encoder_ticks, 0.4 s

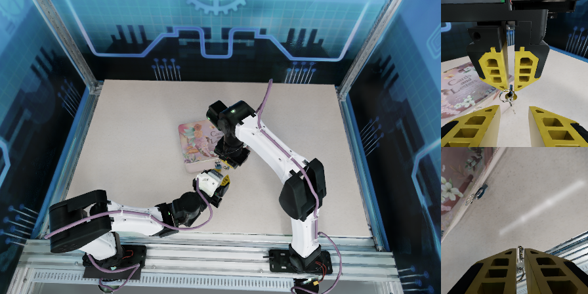R joints 39 113 109 -88 -4 74, 273 -66 167, -7 4 -100, -57 -82 1, 6. L joints -69 91 30 52 -33 -5, 232 -42 165, 81 -57 -15, -58 -82 0, 26. Camera -121 -44 965, 50 1 -87, 3 -100 0
2492,3329,3286,1050,1999,2891,6,1268,3079,2388,2635,1669,1991,26

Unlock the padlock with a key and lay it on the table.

2492,3329,3286,1050,1999,2891,0,1295,3094,2411,2618,1695,1988,27
